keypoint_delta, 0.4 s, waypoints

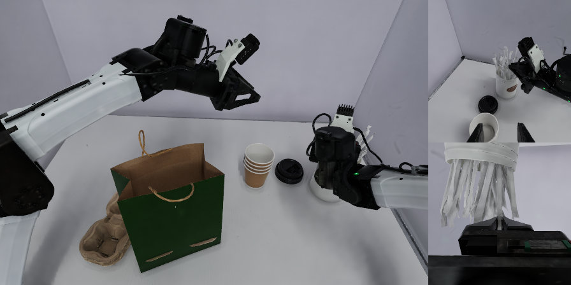R 332 446 534, 45 19 87, -89 11 44, 4. L 90 304 514, 90 36 24, 26 0 -97, 31. Camera 676, 2 66 75, 100 -3 0

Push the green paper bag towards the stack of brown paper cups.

R499497497510499495488501506 L500500500501500496499500505
